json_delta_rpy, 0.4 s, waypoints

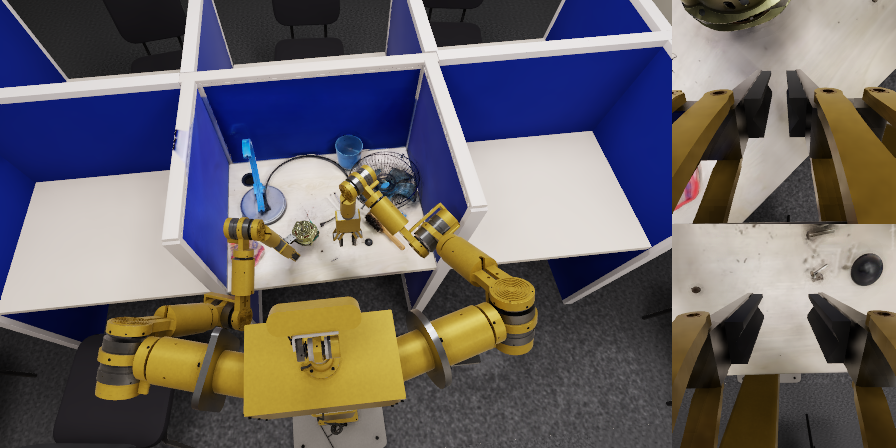R 453 -111 74, 1 0 -100, 0 -100 0, 36. L 422 95 75, 19 -18 -97, -72 -70 -1, 12. Camera -176 -34 1444, 46 -3 -89, -10 -100 -2

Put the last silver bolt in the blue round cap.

{"right": {"position": {"x": 1.4, "y": -0.5, "z": 0.6}, "rotation": {"roll": 0.0, "pitch": 0.0, "yaw": 0.1}, "grip": 0.42}, "left": {"position": {"x": -30.5, "y": -103.5, "z": -14.1}, "rotation": {"roll": -2.9, "pitch": -1.1, "yaw": -22.1}, "grip": 0.24}}
